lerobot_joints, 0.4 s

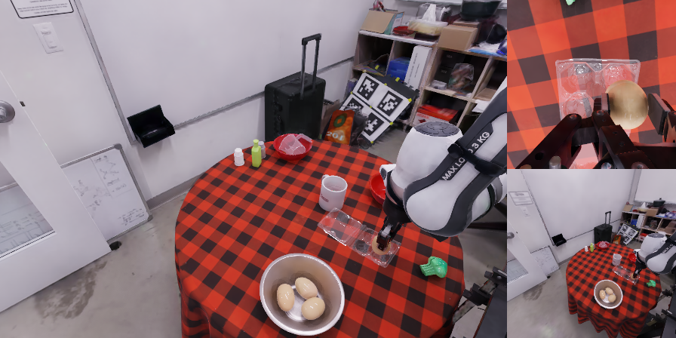R joints -3 22 -3 -149 7 173 -15, 421 -47 106, 1 0 -100, -5 100 0, 42. Camera 313 486 719, 59 -50 -63, -67 -74 -4
{"j1.pos": -2.8, "j2.pos": 22.5, "j3.pos": -2.8, "j4.pos": -149.5, "j5.pos": 7.2, "j6.pos": 172.5, "j7.pos": -15.3, "grip.pos": 47}

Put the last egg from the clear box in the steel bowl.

{"j1.pos": 18.5, "j2.pos": 15.7, "j3.pos": -6.9, "j4.pos": -147.0, "j5.pos": 5.0, "j6.pos": 162.4, "j7.pos": 18.7, "grip.pos": 2}
